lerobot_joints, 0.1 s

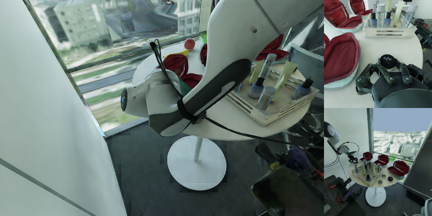R joints 37 57 8 -81 -43 90 -26, 502 257 19, 1 -82 -57, -100 -1 0, 55. Camera 146 562 500, 67 -26 -70, -43 -90 -8
{"j1.pos": 37.3, "j2.pos": 56.7, "j3.pos": 8.2, "j4.pos": -80.7, "j5.pos": -42.5, "j6.pos": 89.6, "j7.pos": -25.8, "grip.pos": 63}

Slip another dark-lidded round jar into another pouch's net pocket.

{"j1.pos": 37.5, "j2.pos": 56.0, "j3.pos": 8.2, "j4.pos": -81.2, "j5.pos": -42.3, "j6.pos": 89.3, "j7.pos": -25.8, "grip.pos": 17}
